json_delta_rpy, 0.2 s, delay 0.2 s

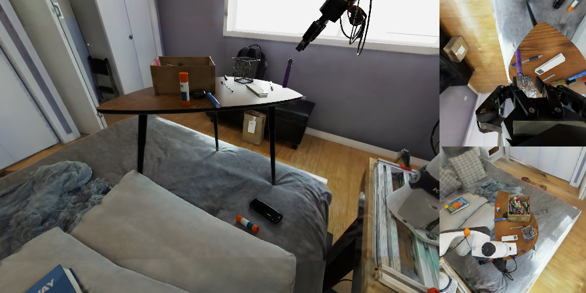R 492 -271 166, 50 0 -86, -1 100 -1, 43. Camera 292 564 241, 46 -67 -58, -81 -58 3

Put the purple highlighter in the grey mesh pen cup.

{"arm": {"position": {"x": 7.5, "y": -3.4, "z": -18.3}, "rotation": {"roll": 0.4, "pitch": -0.1, "yaw": 0.1}}}
